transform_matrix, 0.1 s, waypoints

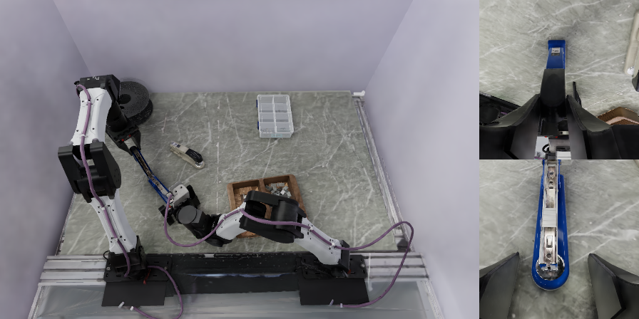R 224 219 18, 73 65 -23, 67 -75 0, 71. L 351 339 156, -3 -2 -100, 66 -75 -1, 27. Camera -177 12 962, 51 -2 -86, -2 -100 2
right matrix: 0.173 0.665 0.726 0.224 0.155 -0.747 0.647 0.219 0.973 0.001 -0.233 0.018; gripper: 0.071
left matrix: 0.748 0.663 -0.030 0.351 0.663 -0.749 -0.018 0.339 -0.034 -0.006 -0.999 0.156; gripper: 0.027

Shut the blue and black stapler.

right matrix: 0.164 0.667 0.727 0.220 0.155 -0.745 0.648 0.215 0.974 0.007 -0.226 0.021; gripper: 0.072
left matrix: 0.747 0.664 -0.032 0.352 0.664 -0.748 -0.010 0.339 -0.031 -0.014 -0.999 0.152; gripper: 0.017
